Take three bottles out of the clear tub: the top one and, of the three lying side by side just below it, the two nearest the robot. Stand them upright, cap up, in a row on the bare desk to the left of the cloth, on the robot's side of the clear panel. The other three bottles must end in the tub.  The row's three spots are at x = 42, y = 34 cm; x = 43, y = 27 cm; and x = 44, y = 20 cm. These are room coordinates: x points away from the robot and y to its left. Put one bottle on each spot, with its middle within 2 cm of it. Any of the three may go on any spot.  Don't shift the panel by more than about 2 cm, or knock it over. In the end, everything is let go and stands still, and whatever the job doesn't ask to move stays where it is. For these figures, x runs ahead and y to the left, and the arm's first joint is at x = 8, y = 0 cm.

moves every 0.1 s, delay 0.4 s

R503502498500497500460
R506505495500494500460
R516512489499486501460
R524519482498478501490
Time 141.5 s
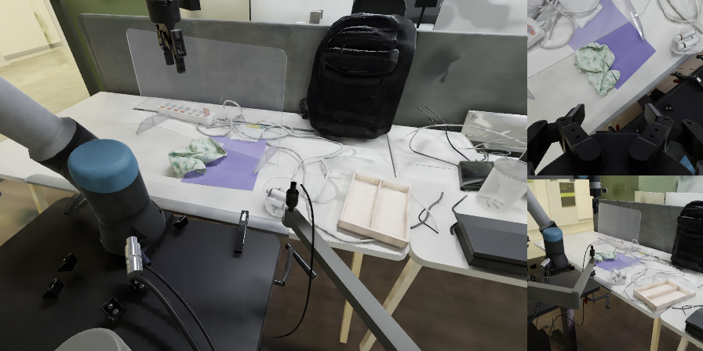C539 R441555437501600499555499416085

R536529473497467502463
R545537466497458502478
R553544460496450502489
R558549457495446502489
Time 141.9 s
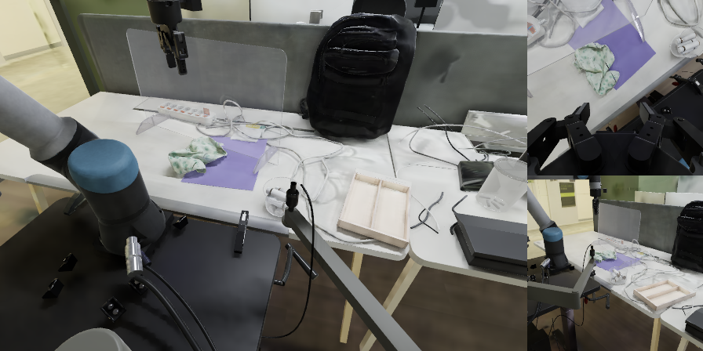C539 R444556435501600499561499420056

R561552455494443502500
R562555455493442502500
R563558455492442501500
R563560456491441501500
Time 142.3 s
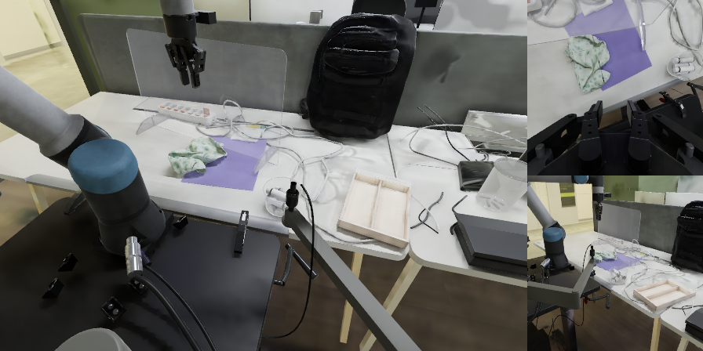C539 R455565427500600497585498447034

R563562457490441499500
R563564458490442499500
R562565460489443498500
R561566461489444497500
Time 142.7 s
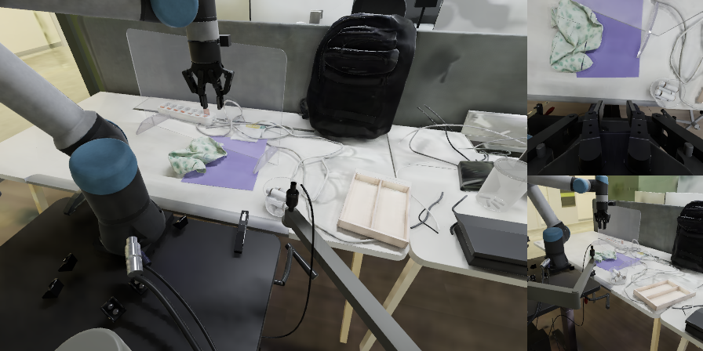C539 R470577417503600492600497493034

R556562465489448496500
R551558468490453496500
R542549472491460497500
R535542476492467497500
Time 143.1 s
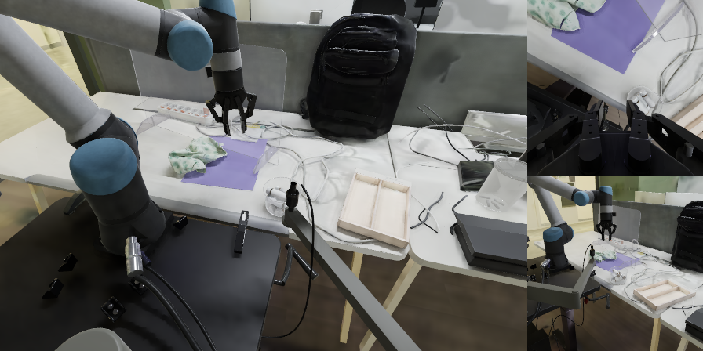C539 R486592408510599487591496541034

R525532482494475498500
R518524486495482499500
R510516491497488500500
R505511494498493500500
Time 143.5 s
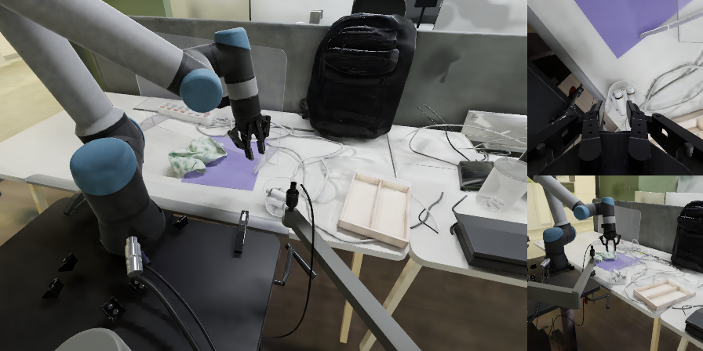C539 R499605400519597485569498572034

R501507496499497500500
R499505497
R498504498
R497503498
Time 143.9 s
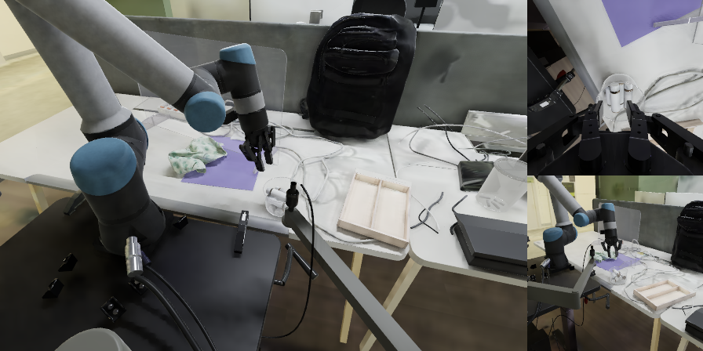C539 R503609398523596484558500582034

R497503498
R498502498
hold
hold
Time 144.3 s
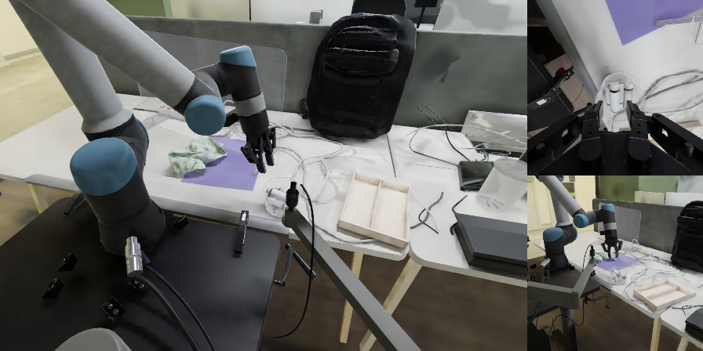C539 R504610397523596484557500582034

hold
hold
hold
R502504500499499498500
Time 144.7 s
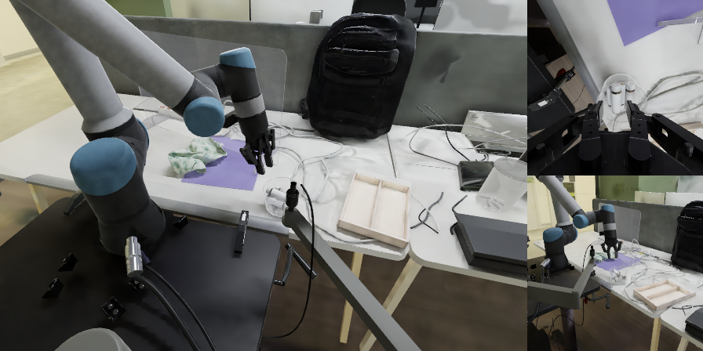C539 R503611397523596484557500582034

R504508499497499496500
R508521497493498490500
R512532495490498485500
R515539494489498483500
R516542493489498483500
R515539492492499487500
R513535492494499491500
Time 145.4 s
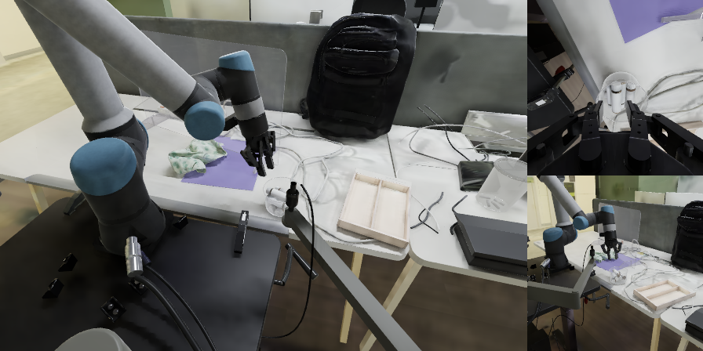C539 R505614396528594481556500583034

R511529493497499495500
R509523495498499497500
R506516497
R504510498
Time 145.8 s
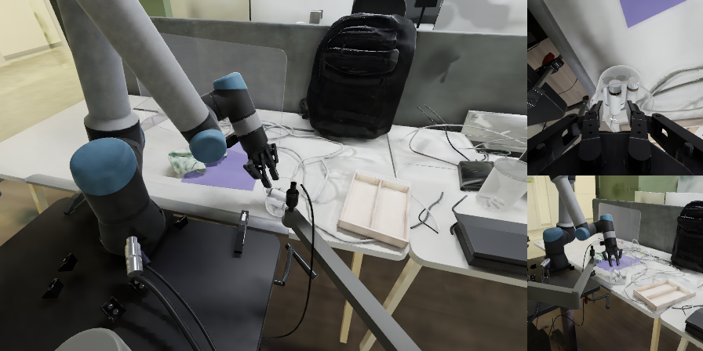C539 R509624394540588473555500583034

R502505499
R501503500
hold
hold
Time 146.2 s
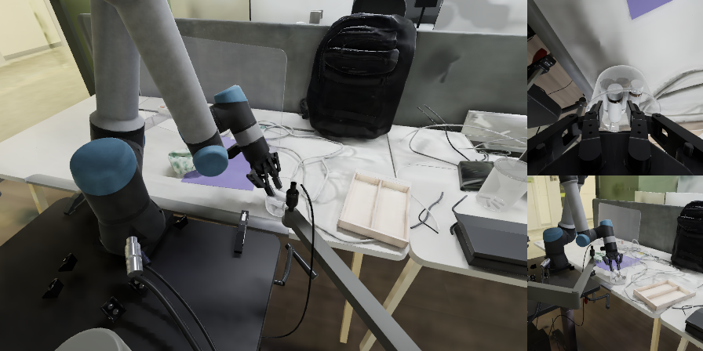C539 R511629393542586472555500584034

hold
hold
hold
R500499500500500500466
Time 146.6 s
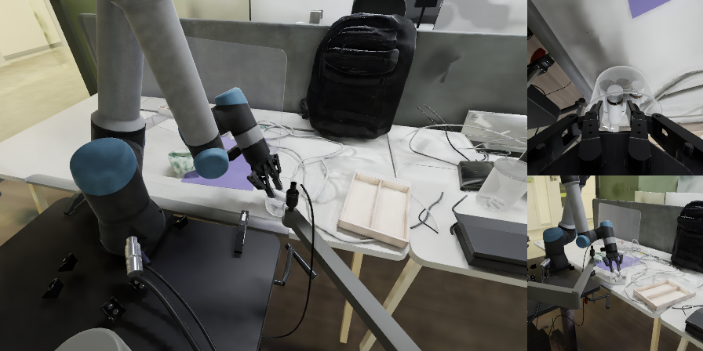C539 R511630393542586472555500584034

R500499500500500500466
R500499500500500500466
hold
R500499500500500500479
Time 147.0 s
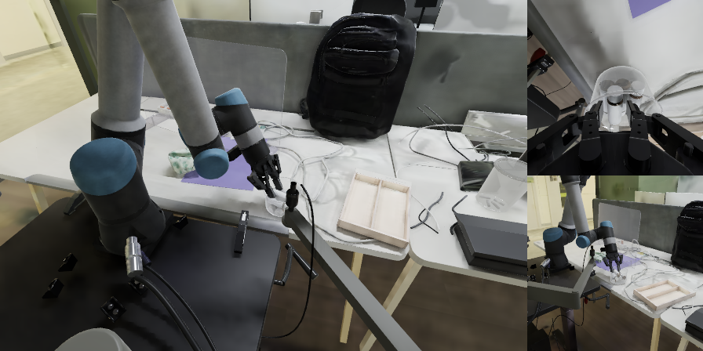C539 R511630393542586472555500584034

R500500500500500500479
R500500500500500500479
hold
hold
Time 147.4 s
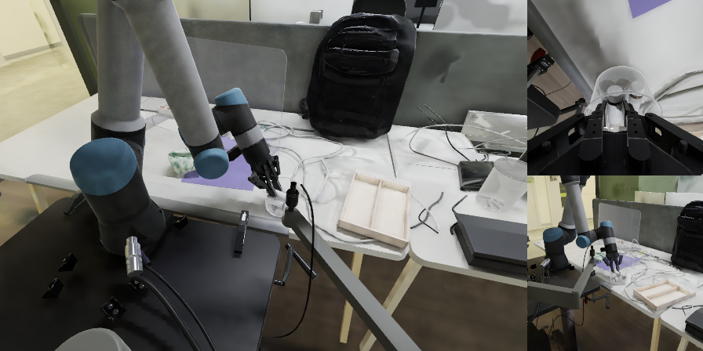C539 R511630393542586472555501584021

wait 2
R500495500
R500490500
R500474500
R500460500
R498441502501500501490
R496426503502500502490
R474429515506498509490
R453436526510497516490
R429457538514495524490
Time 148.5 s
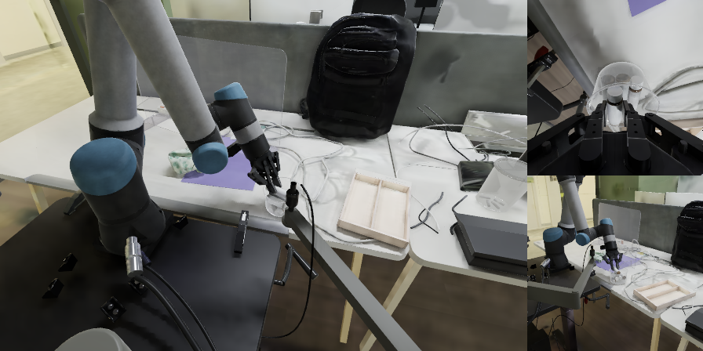C539 R511623393542586472555501584021

R411475547516494530490
R399489553518493534490
R393497556518492537490
R390501558518492538490
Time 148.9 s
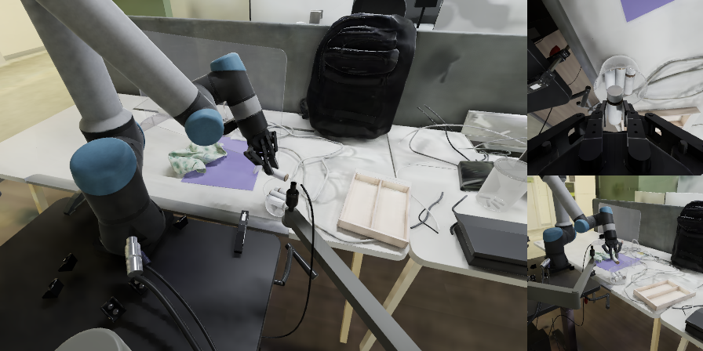C539 R504607397534591477553501585021

R390502558518492539490
R389502559517493539490
R390502558517493540490
R390502558516493540490
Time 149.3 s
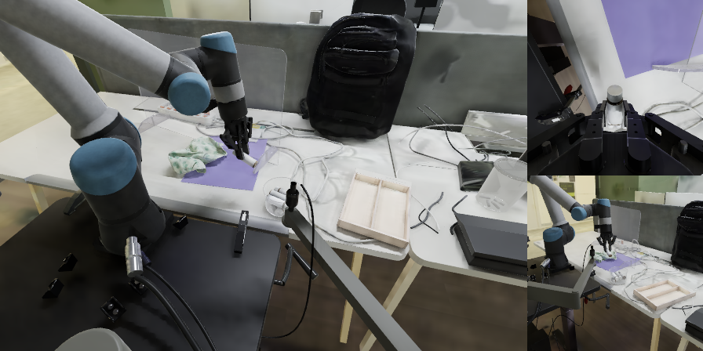C539 R480605410508599493547502588021

R390502558516493540490
R390502558515493540490
R390502558515492541490
R391503558515492541490
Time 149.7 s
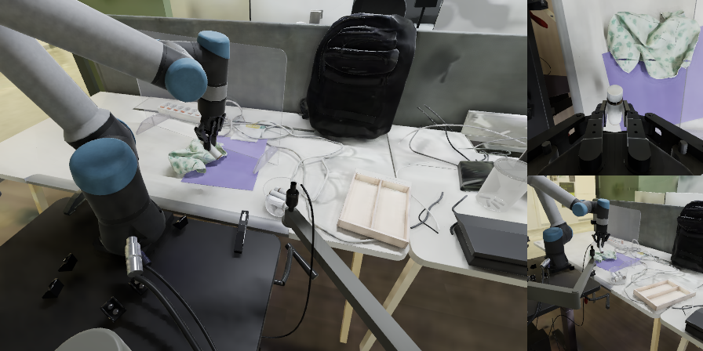C539 R454607424475597508540503591021

R391503557514492541490
R400515553513493537490
R409526548512494534490
R429542537509495526490
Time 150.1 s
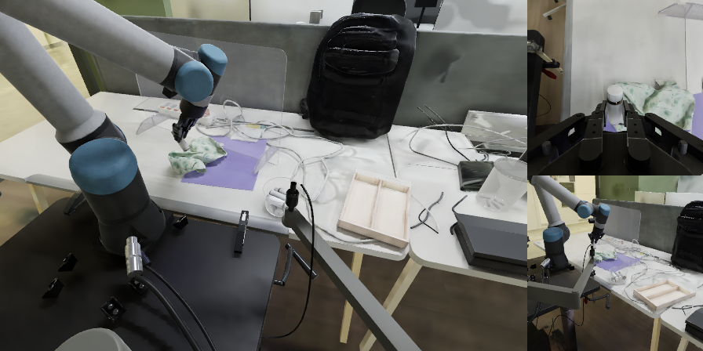C539 R428608439444581517533503594021

R447554527507497520490
R465556516504498513490
R479555509503499507490
R488544504502499504490
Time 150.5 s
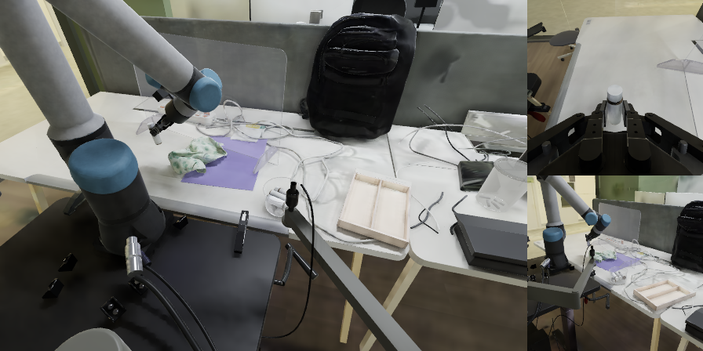C539 R405612452422559521527501596021

R493534501
R496522500
R497513500
R498507500
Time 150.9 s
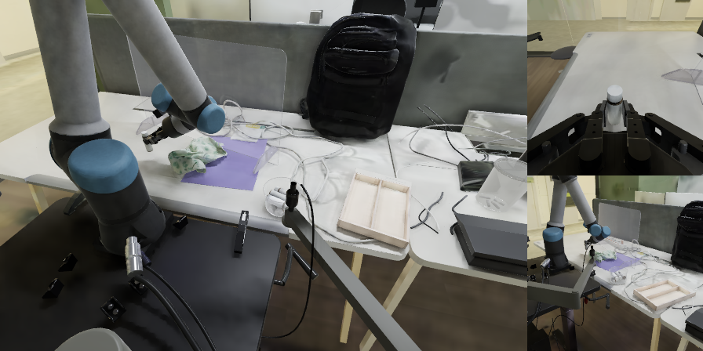C539 R397625456416550522525500597021

R498504500
R499502500
hold
hold
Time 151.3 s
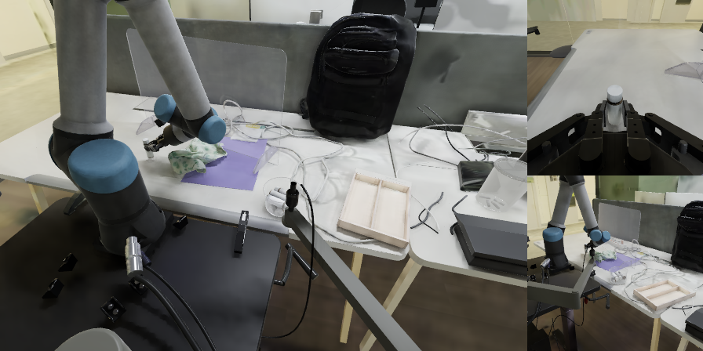C539 R396630456416549522525500597021

hold
hold
hold
hold
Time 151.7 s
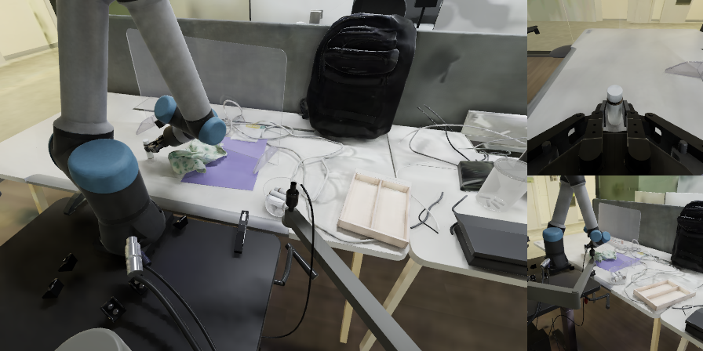C539 R396630456415549522525500597021

hold
R500502500
R500504500
R499507500
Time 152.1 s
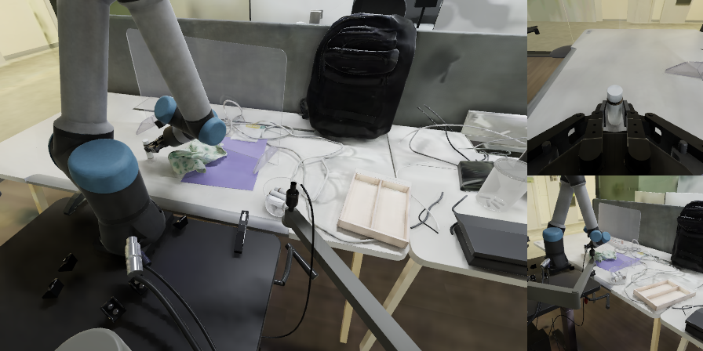C539 R396630456415549522525500597021

R499509500499501501490
R499509500
R500508500
R500506500
R500504500
R501502500
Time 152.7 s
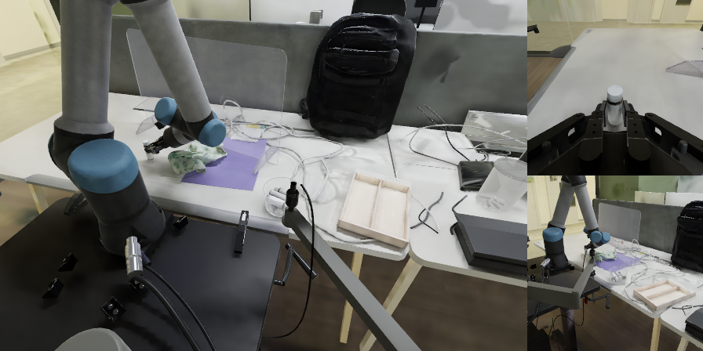C539 R396632456415548522525500597021

hold
hold
R501500500500500500514
R501500500500500500513
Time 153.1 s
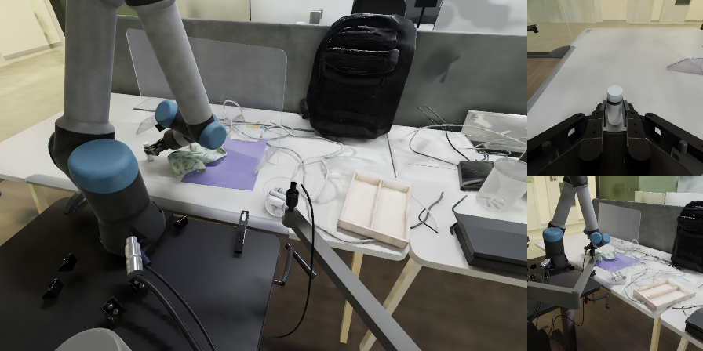C539 R396633456415548522525500597021

R501500500500500500513
R500500500500500500513
R500500500500500500510
hold
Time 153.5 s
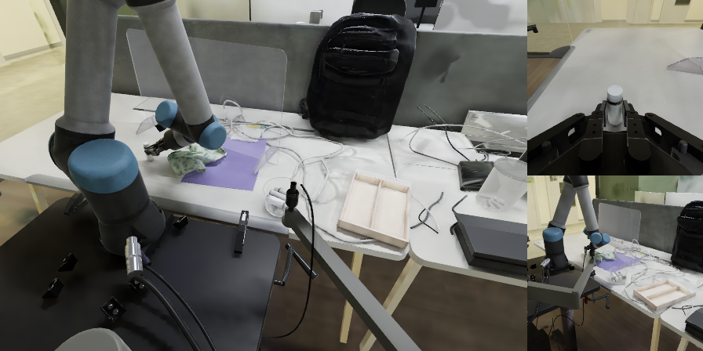C539 R396633456415548522525501597021

hold
hold
hold
hold
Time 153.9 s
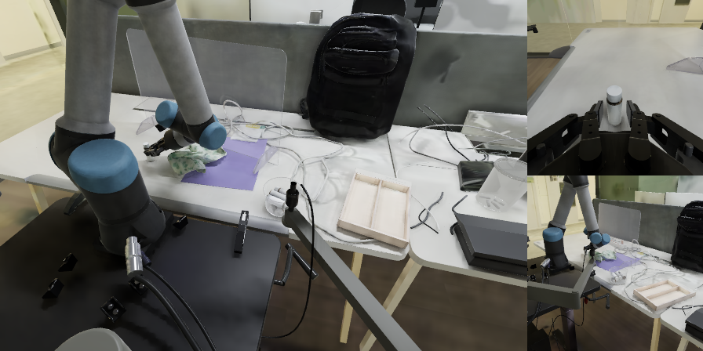C539 R396633456415548522525501597034

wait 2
R504497499
R508494498
R520483496
R530473494500501499500
R537454493500509497500
R541438492499517495500
R545429490494531492500
R548426487490543491500
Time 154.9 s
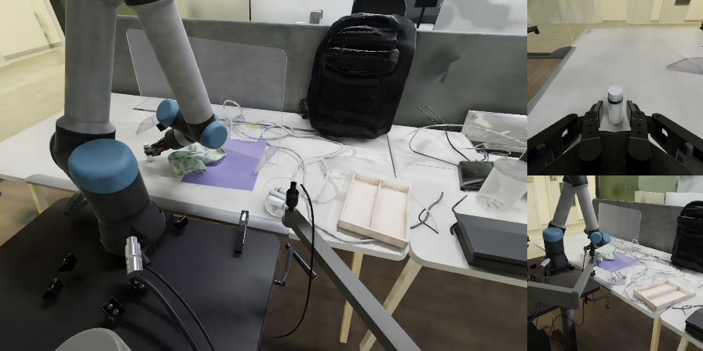C539 R398631455415548522525501597034

R552438482485552490500
R555452478481558491500
R557466475478561492500
R559476473477562492500
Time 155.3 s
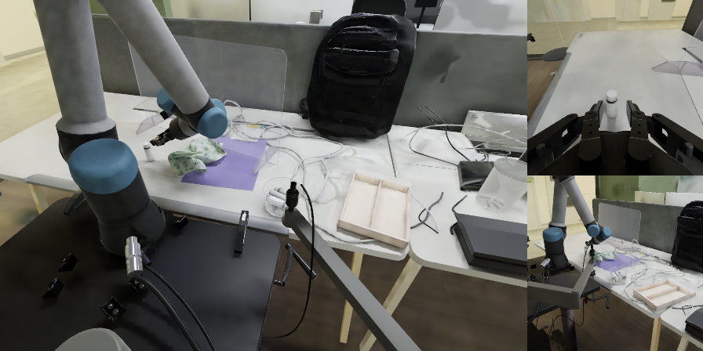C539 R409616453422552534541502591034

R561481472476563493500
R562483471476563493500
R564486470476564494500
R565487468477564495500
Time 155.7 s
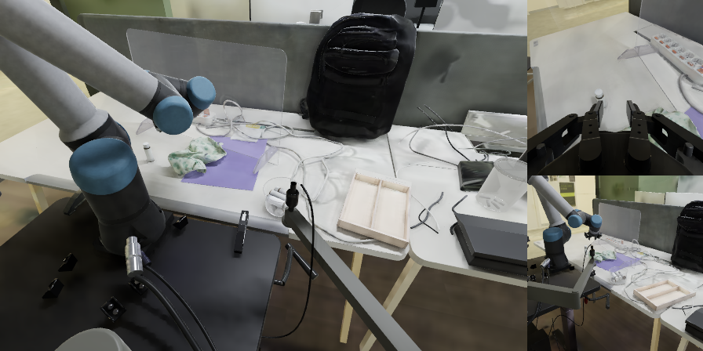C539 R420605448445564554575509566034

R567491466477565497500
R568493464478565499500
R570498462480565502500
R572501461482566504500
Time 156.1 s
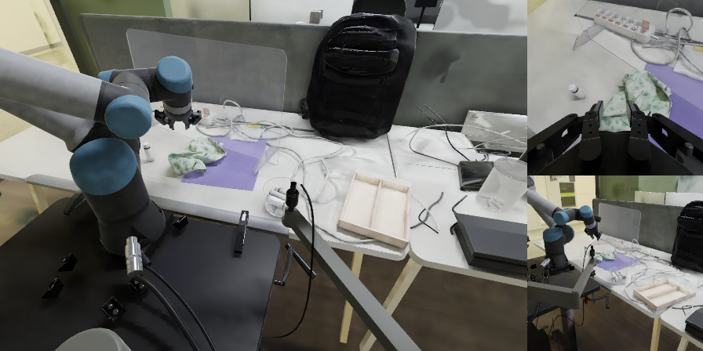C539 R435601442479578559597514518034

R574506459484566507500
R575511458485566509500
R576517456488565512500
R578521455490565514500
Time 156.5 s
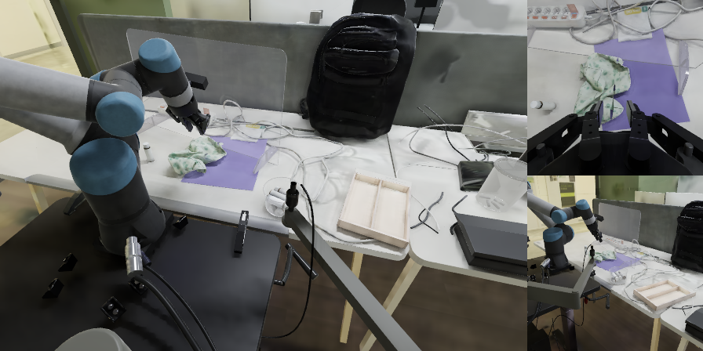C539 R453600431510590543589511456034

R579526453492565515500
R579529452493565517500
R578530453494564517500
R576530454495562517500
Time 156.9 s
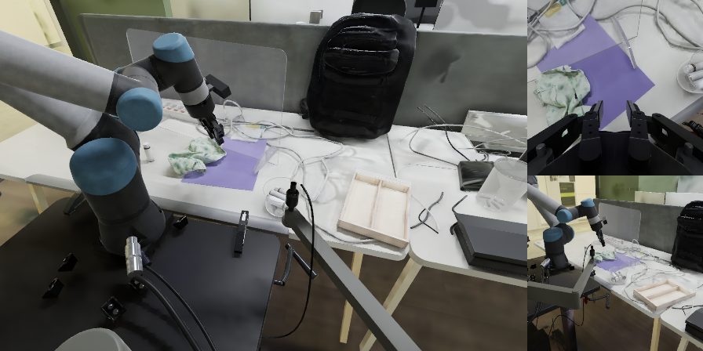C539 R470604421520595523552510415034

R569528458496557515500
R563526461496552513500
R553522467497543511500
R545518472497536510500
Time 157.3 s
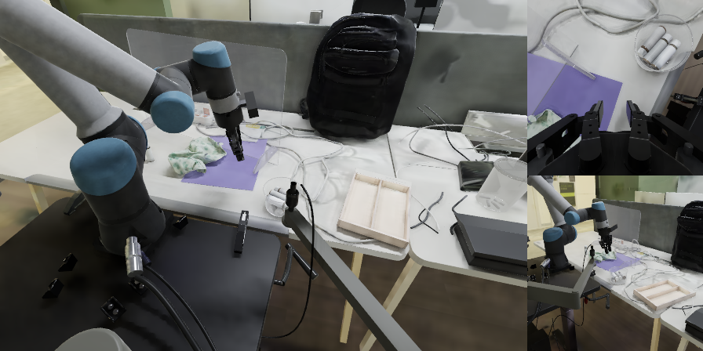C539 R488611410513599508499508400034

R534513479498527507500
R525510485499520505500
R516506491499513503500
R510503494499508502500
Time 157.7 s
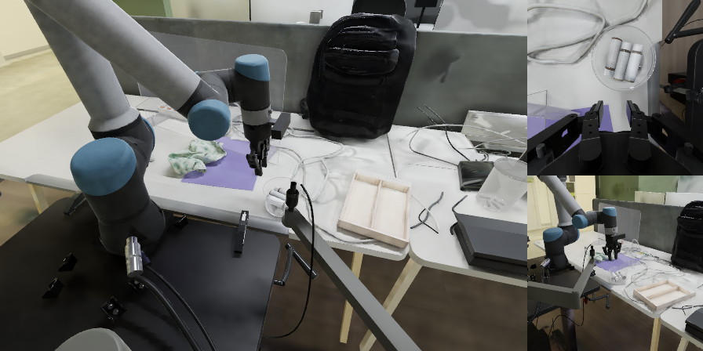C539 R502617401504600502459503409034

R506501497500504501500
R504500498
R502499499
R502499500
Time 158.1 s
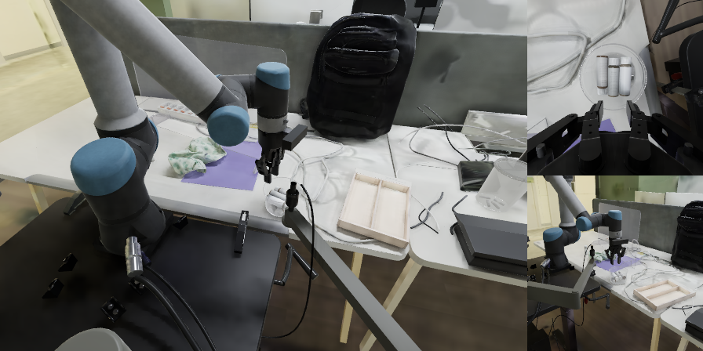C539 R508619397500600500445500417034

hold
hold
hold
hold
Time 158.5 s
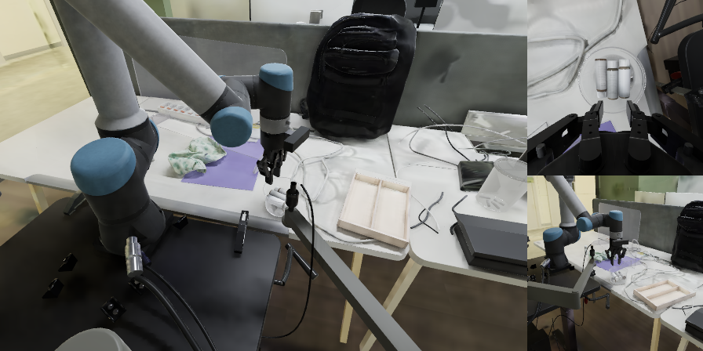C539 R509619397500600500443500418034

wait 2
R499505501500500500466
R499510502500501500466
R498521503500501500466
R496532505
R496536505500500500479
R495536504500500500495
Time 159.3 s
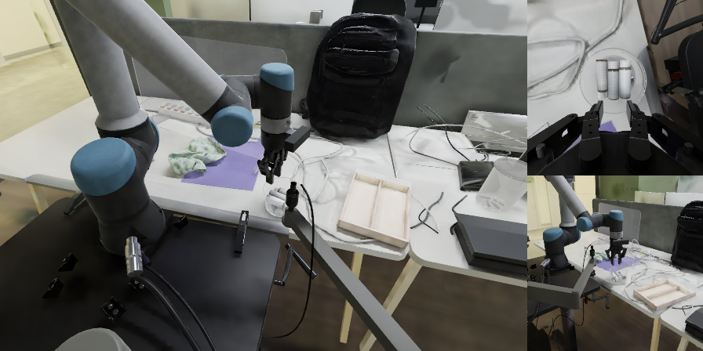C539 R509620397500600500443500418034

R495531503
R495526503
R496520502
R496516502
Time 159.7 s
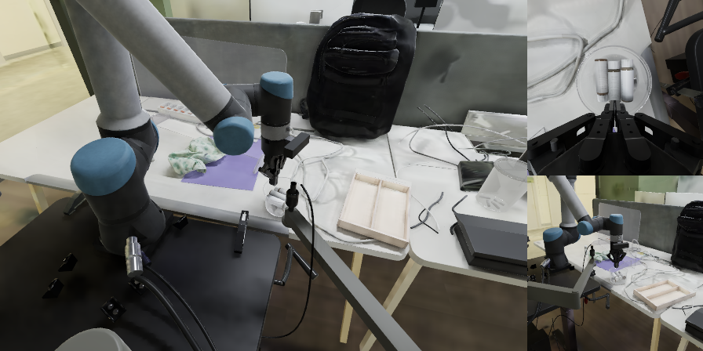C539 R509627398500600500443500418001

R496513502
R496510502
R497508501
R497507501
